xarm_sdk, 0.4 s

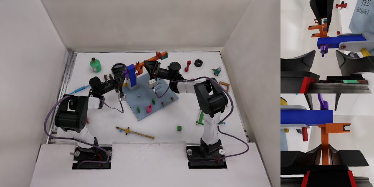R 465 15 196, 31 95 0, 0 0 100, 24. L 406 138 191, 49 -87 0, 4 3 -100, 81. Camera -169 41 950, 50 1 -87, -1 -100 -1
right.set_servo_cartesian([464.6, 14.5, 195.9, 90.1, 0.1, 162.2])
right.set_gripper_position(216)
left.set_servo_cartesian([405.8, 137.7, 191.4, -90.1, 2.9, -150.8])
left.set_gripper_position(729)

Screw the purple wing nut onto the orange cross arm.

right.set_servo_cartesian([457.2, 22.0, 196.7, 90.1, 0.1, 164.7])
right.set_gripper_position(0)
left.set_servo_cartesian([404.0, 135.8, 194.8, -89.5, -50.1, -151.4])
left.set_gripper_position(740)
